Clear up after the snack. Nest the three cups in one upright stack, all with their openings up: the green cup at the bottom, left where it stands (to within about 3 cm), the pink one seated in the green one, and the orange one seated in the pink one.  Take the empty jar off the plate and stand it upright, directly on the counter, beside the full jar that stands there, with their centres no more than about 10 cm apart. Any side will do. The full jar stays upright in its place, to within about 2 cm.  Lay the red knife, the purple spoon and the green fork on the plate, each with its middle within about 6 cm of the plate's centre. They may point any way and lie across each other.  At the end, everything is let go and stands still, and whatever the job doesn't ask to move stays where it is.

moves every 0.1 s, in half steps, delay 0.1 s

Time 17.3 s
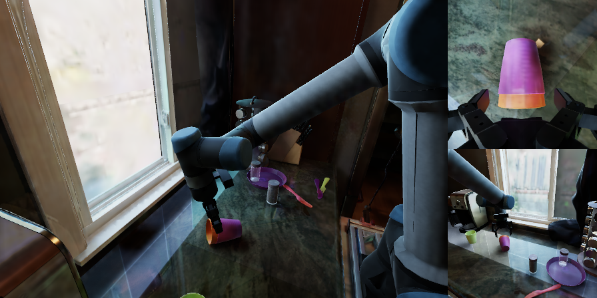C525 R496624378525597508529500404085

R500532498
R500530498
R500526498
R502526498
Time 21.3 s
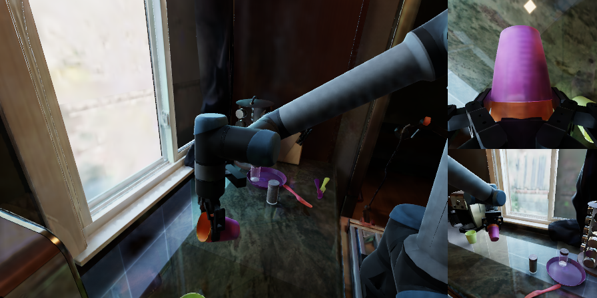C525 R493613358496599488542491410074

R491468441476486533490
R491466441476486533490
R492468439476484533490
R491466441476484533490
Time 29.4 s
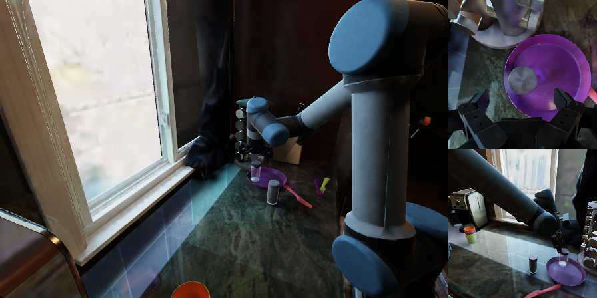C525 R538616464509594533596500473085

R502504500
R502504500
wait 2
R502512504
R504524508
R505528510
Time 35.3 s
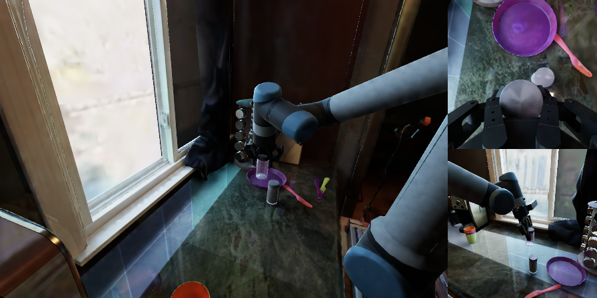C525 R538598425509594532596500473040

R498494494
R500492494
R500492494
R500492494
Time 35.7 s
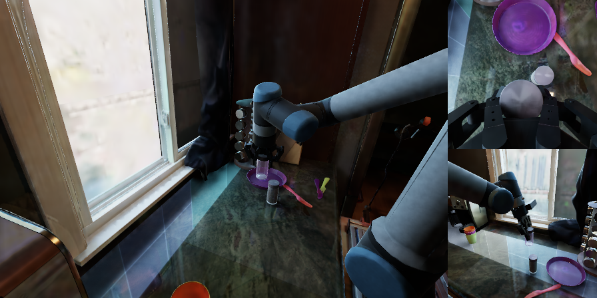C525 R538598424509594532596500473040

R500492494
R500492494
R500494496
R500496498
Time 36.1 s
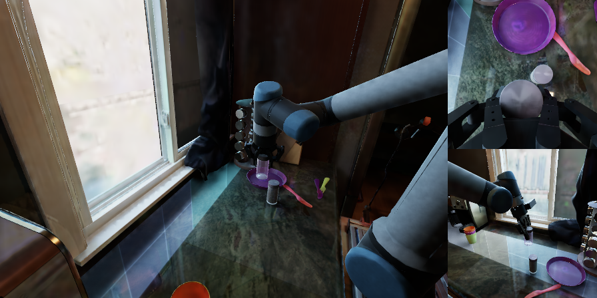C525 R538597423509594532596500473040

hold
hold
hold
hold
hold
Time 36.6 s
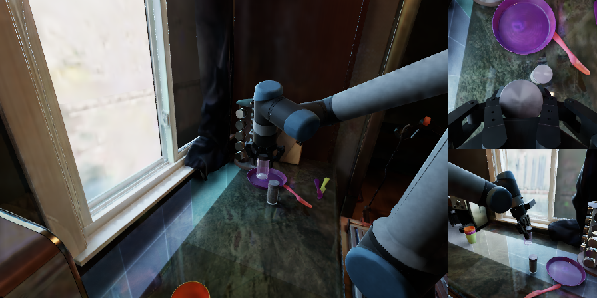C525 R538597423509594533596500473040

hold
R498518500
R496562502
R494614496
R499642488
R505634478
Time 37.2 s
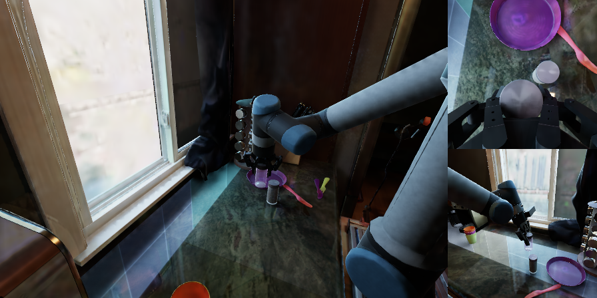C525 R537609422509594533596500473040

R507594480
R505546490
R500514498
hold
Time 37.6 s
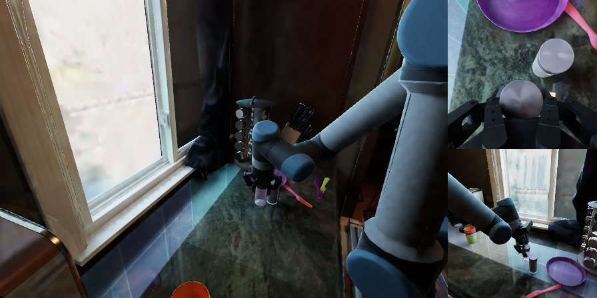C525 R538624419509594533596500473040

hold
hold
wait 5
R500510500
R500520500
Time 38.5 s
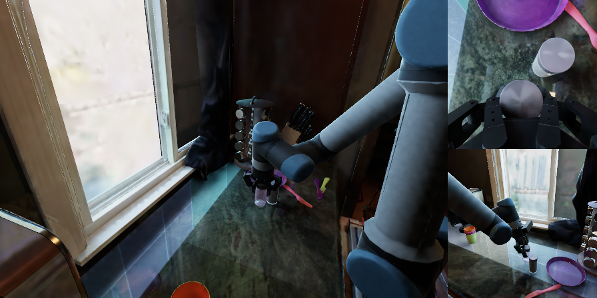C525 R538625419509594533596500473040

R500524500
R500520500
R502514500
R502510498
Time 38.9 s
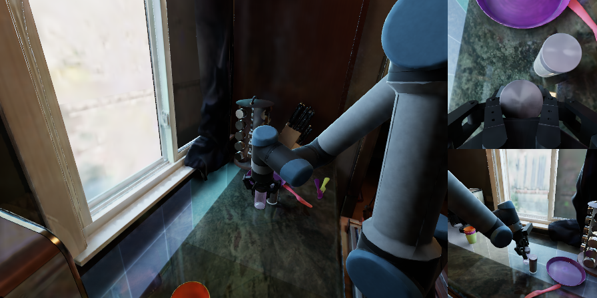C525 R538628420509594533596500473040

R502504498500500500527
R500502498500500500527
R500500498500500500527
R500500498500500500520
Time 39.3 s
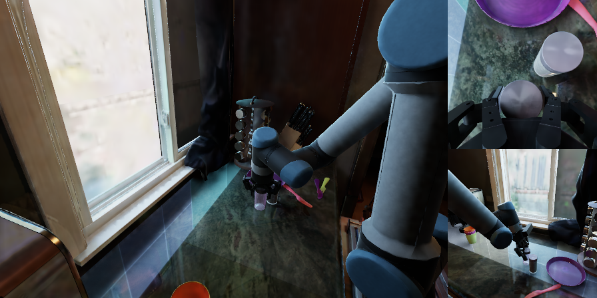C525 R538629420509594533596500473052

R498472492500500500508
R497442486
R495418482
R493416484
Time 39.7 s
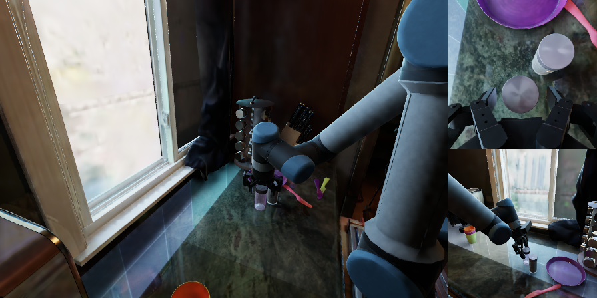C525 R538623418509594533596500473066

R506412492494504502500
R518408499488508505500
R537408512484510507500
R545414517483510509500
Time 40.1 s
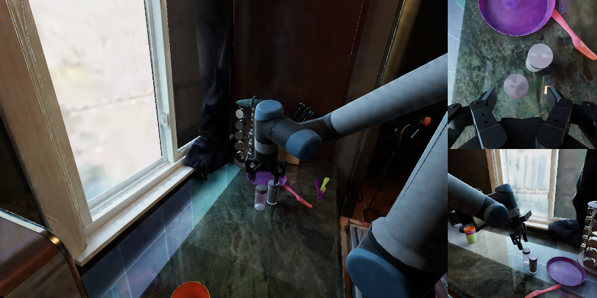C525 R540608416509596527595500470066

R533446516490506505500
R514474507496502504500
R498496502
R500494502
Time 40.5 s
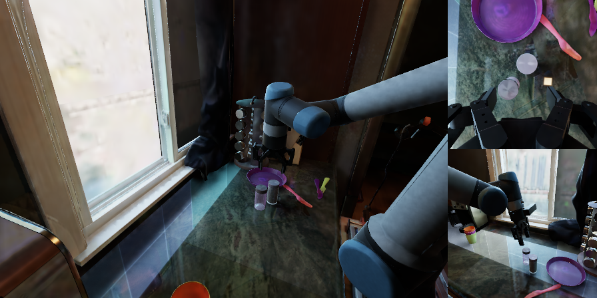C525 R545600418507598521594501467066

R500496502
R500496502
hold
hold
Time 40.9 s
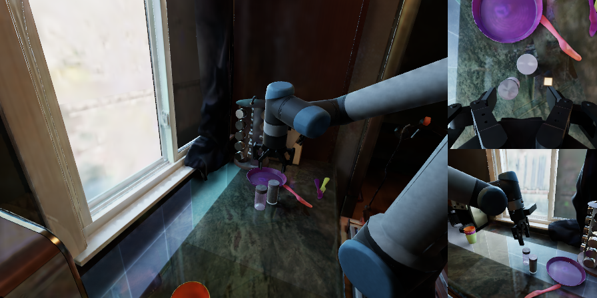C525 R545599418507598521594501467066

R508504506498502500500
R531520524496502498500
R565544548492504498500
R600566566486506499500
R630582572482508501500
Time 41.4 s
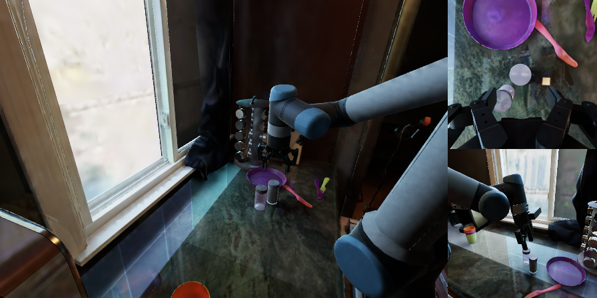C525 R553604424508598518594499465066

R652590565482510503500
R665594552482510505500
R664592534484510507500
R653586519485508509500
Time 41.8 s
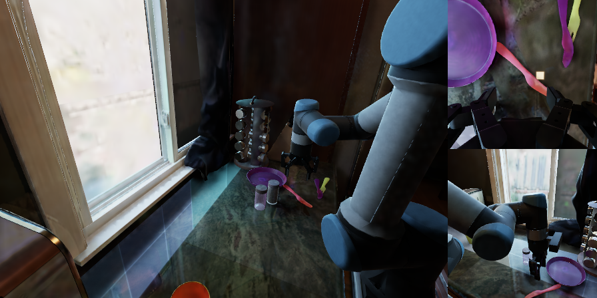C525 R580619436506600507592497460066

R632574504489506509500
R602556496491506510500
R565536492494504506500
R528518494
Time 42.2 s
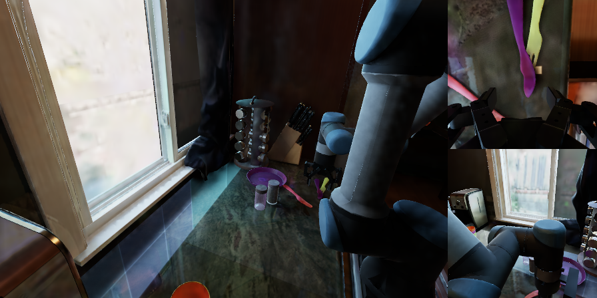C525 R603631438501600501590500456066

R504510494
R498506496
R498506496
R500504496
R498504496
R500504496
hold
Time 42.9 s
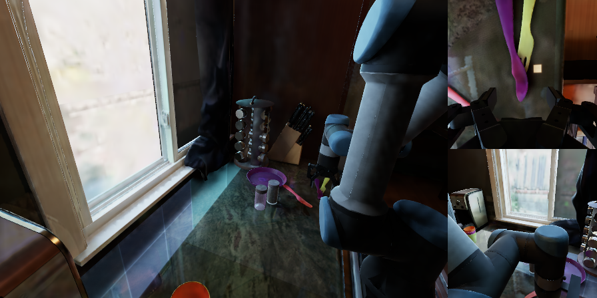C525 R605632437500600500590500456066

hold
hold
hold
R500510500500500500489
R500518500500500500489
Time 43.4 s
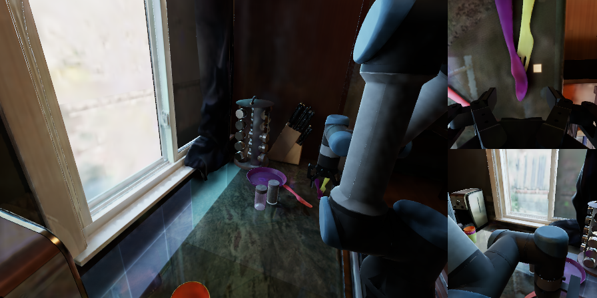C525 R605633437500600500590500456066

R498526500500500500490
R498526498
R500522498
R500516500
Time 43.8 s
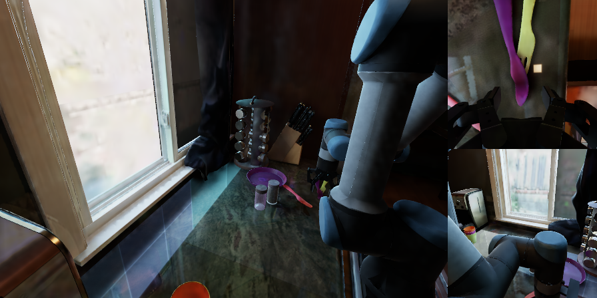C525 R605637437500600500590500456056

R500510500
R500508500
R500504500
hold
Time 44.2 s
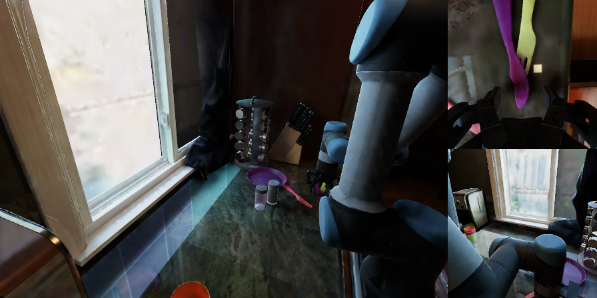C525 R605639437500600500590500456056

hold
hold
R500500500500502500460
R500500500500502500460
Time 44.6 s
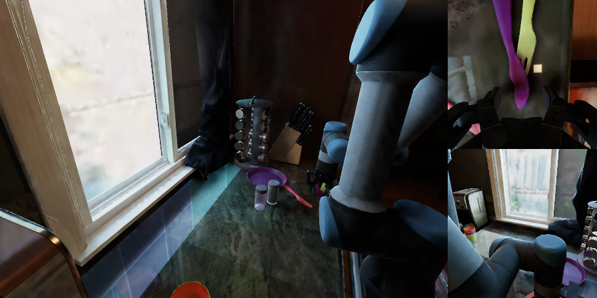C525 R605639437500600500590500456055

R500500500500500500460
R500500500500500500461
R500500500500500500477
R500500500500500500481
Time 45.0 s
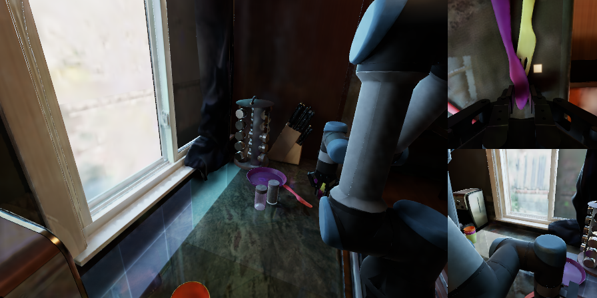C525 R605639437500600500590500455019

R500500500500500500481
R500500500500500500481
hold
hold
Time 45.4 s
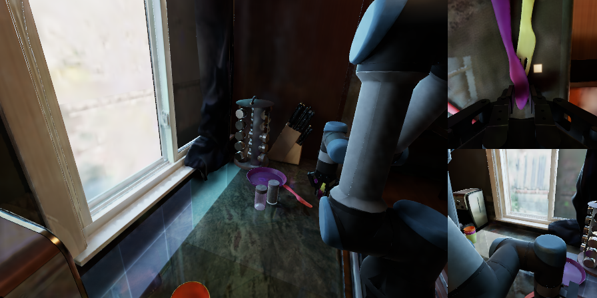C525 R605639437500600500589500455019

hold
hold
R498486500
R496470502
R488454505502510500490
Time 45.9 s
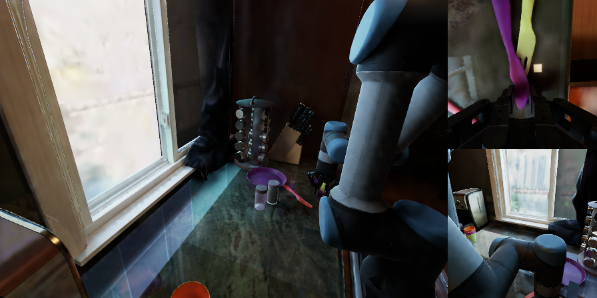C525 R604638436500600499590500455019

R481448509502518500490
R467448512502526500490
R457450516500528500490
R467468512500520500490
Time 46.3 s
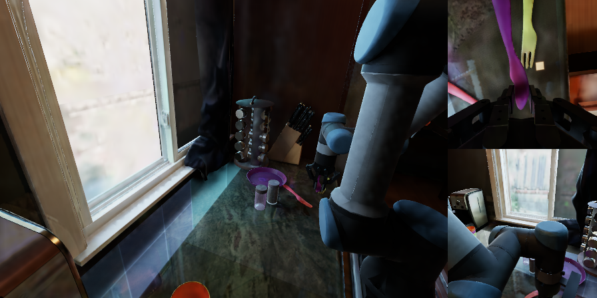C525 R600630437500600499584500446019

R485482509502508500490
R500494504
R500494504
R500496502
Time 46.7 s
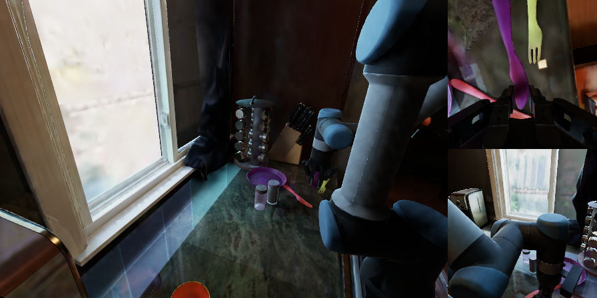C525 R597627439500600500581500441019

R500496502
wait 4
R483500511
R436500538
R366506568
R303514581
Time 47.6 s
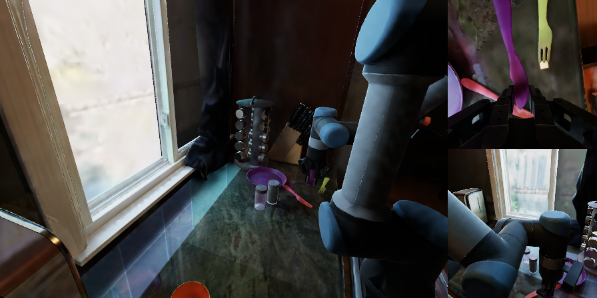C525 R591626443500600501580500441019

R270526565
R279530537
R341526515
R424516502
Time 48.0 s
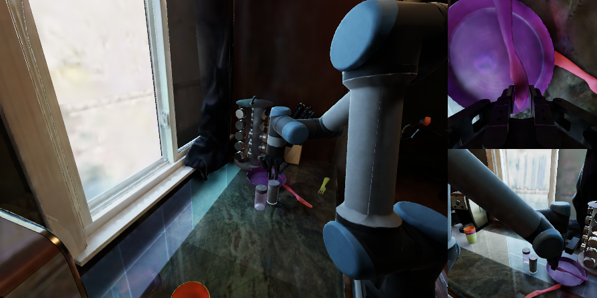C525 R552630454500600501581501441019

R482508499
R500504498
R500504498
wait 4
R500508500
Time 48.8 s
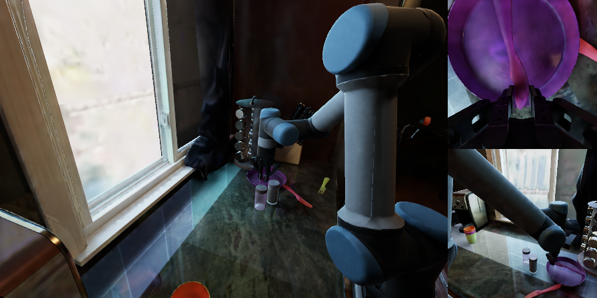C525 R547631454500600500581500441019

R500514500
R500514500
R500510498
R502508498
R502506498500500500515
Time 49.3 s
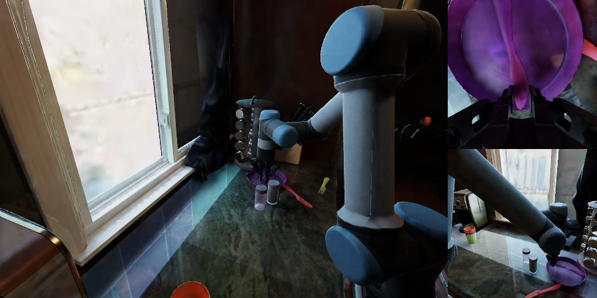C525 R546633454500600500581500441019

R500504498498500500515
R500502498498500500515
R500502498500500500508
R500476500500500500521
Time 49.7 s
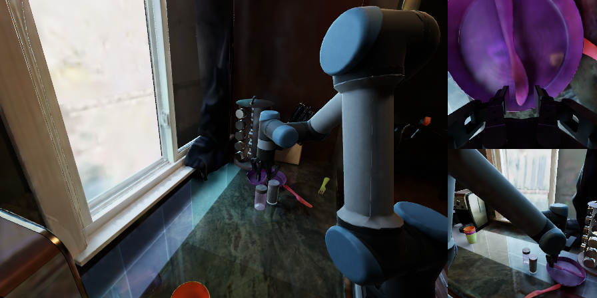C525 R547634454500600500581500441034

R500450500500500500521
R500454500500500500520
R500478502502500500507
R500494502
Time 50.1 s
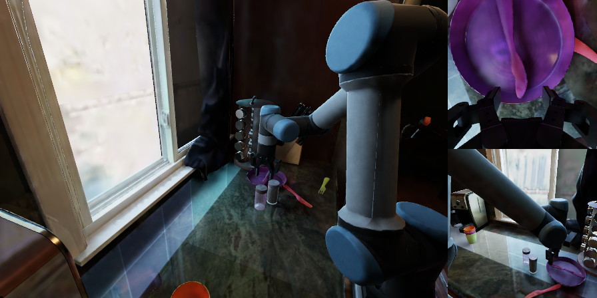C525 R547628454500600500581500441055

R500496502
R500496500
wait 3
R516500507
R559502521
R620508537
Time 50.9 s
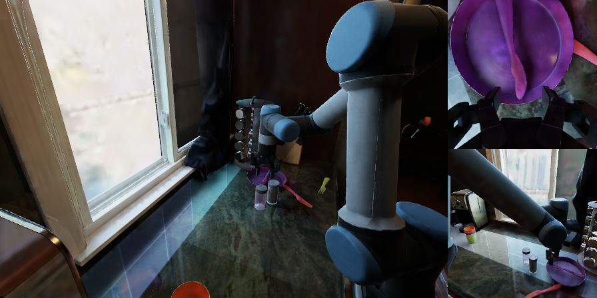C525 R548628455500600500581500441055

R678512542500496500500
R714516537
R731516521500494500500
R724516501
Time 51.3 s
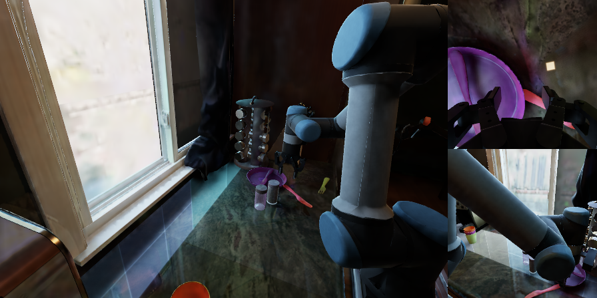C525 R580630461500600500582500442055

R701514486
R658510477500498500500
R601506482
R545502491
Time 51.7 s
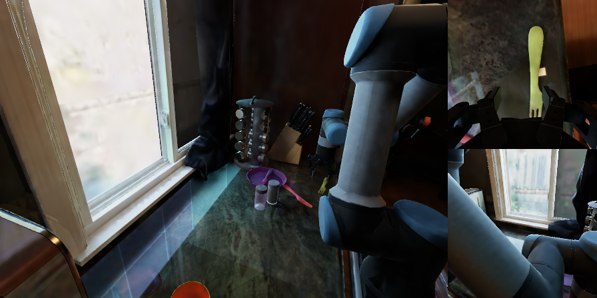C525 R614633459500600500583500444055

R512500499
hold
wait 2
R500510500
R500518500
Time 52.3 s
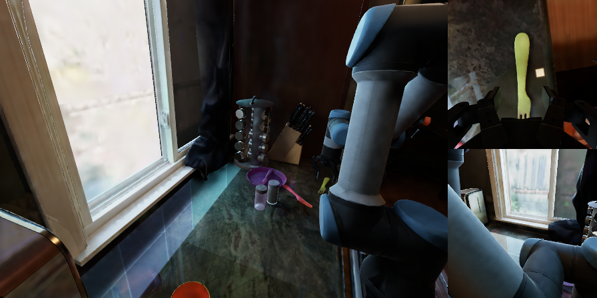C525 R618633459500600500583500444055

R500526500
R500528498
R500526498
R500522498
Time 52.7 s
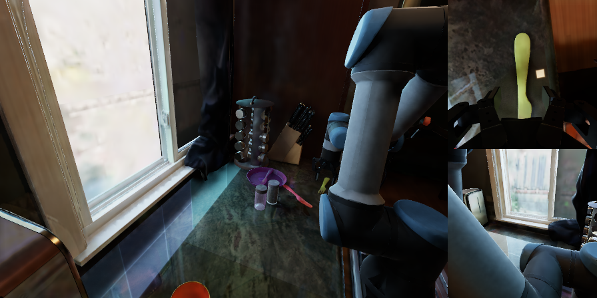C525 R618636459500600500583500444055

R500516498
R498514496
R498510496
R498508498
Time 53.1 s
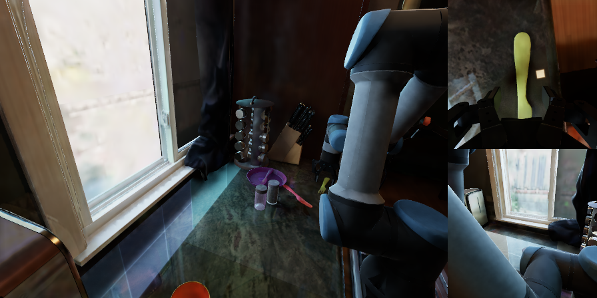C525 R618638459500600500583500444055

R500506498
R500506498
R500504500500498500460
R500504500500498500460
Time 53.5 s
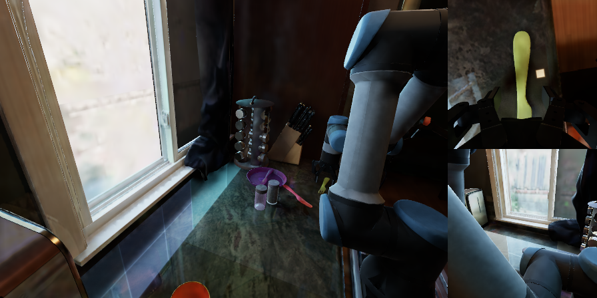C525 R618639458500600500583500444054

R500502500500500500460
R500502498500500500462
R500500500500500500477
R500500500500500500487
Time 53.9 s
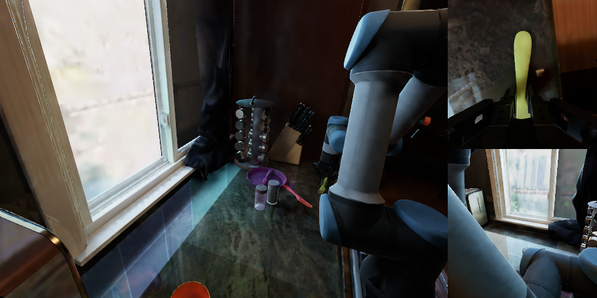C525 R618639458500600500583500444013

R500500500500500500487
R500500500500500500487
hold
hold
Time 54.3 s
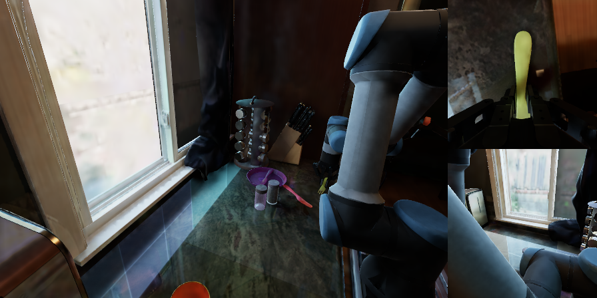C525 R618639458500600500583500444013

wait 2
R496482500
R494464500500504500490
R484450503500516500490
R478448505500530500490
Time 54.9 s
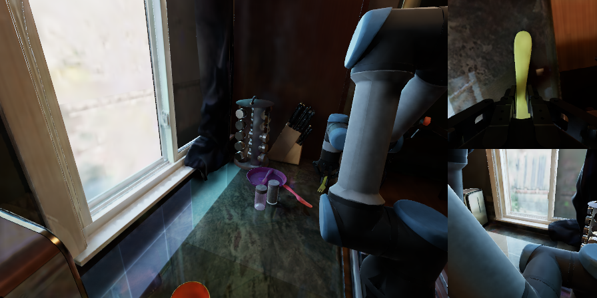C525 R617636458500600499582500443013

R465450508502538500490
R459452508502538500490
R471468508502524500490
R488482505502510500490
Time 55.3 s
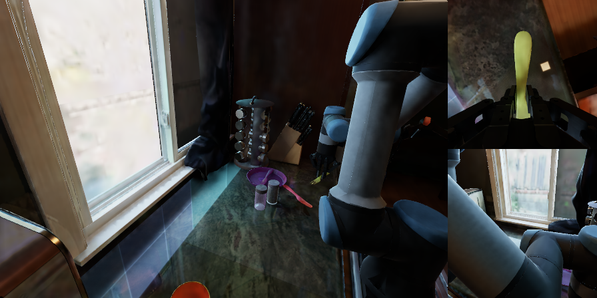C525 R611628458500600499568500426013

R500492506
R500494504
R500494504
R500494504
R500496504
hold
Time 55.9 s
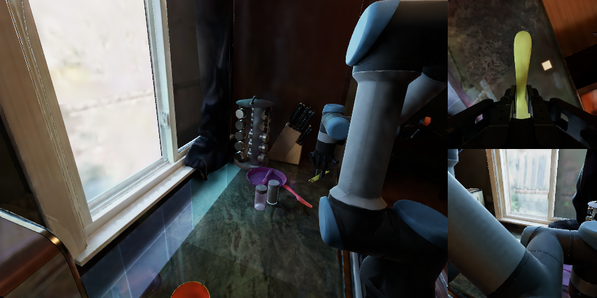C525 R610627459500600500566500425013

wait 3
R494498502500504500490
R486498505500510500490
R477500509500518500490
R471502510500522500490
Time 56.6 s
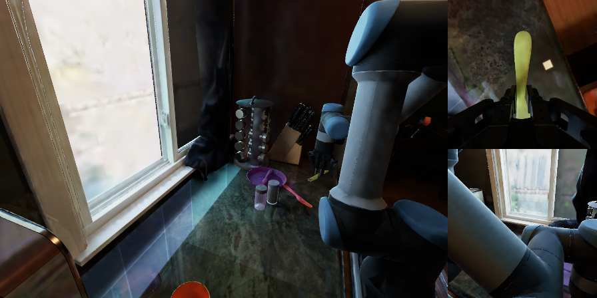C525 R609627460500600500563500422013

R463504512500526500490
R457504514498528500490
R451504513498534500490
R447506513498536500490
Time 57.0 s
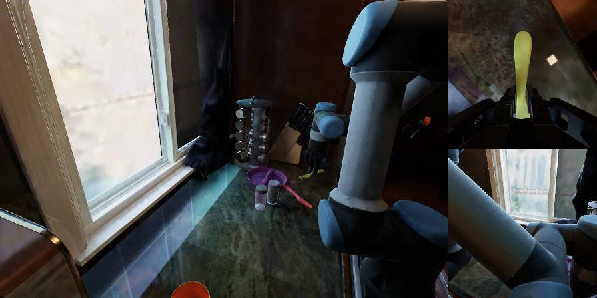C525 R602626462500600500549500413013

R441506513500540500490
R437506512500542500490
R433506512498544500490
R431508510498544500490
